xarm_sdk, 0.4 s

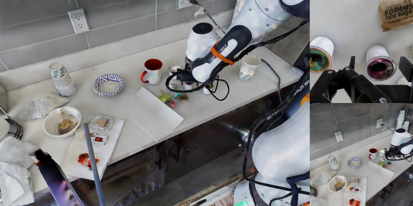R 555 -57 39, 15 -9 -98, 49 87 0, 72. Camera -22 374 747, 58 -25 -78, -39 -92 0
arm.set_servo_cartesian([554.8, -57.3, 39.0, -179.8, 10.3, 150.7])
arm.set_gripper_position(692)

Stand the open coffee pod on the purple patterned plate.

arm.set_servo_cartesian([561.8, -56.4, 36.4, -179.9, 9.8, 150.7])
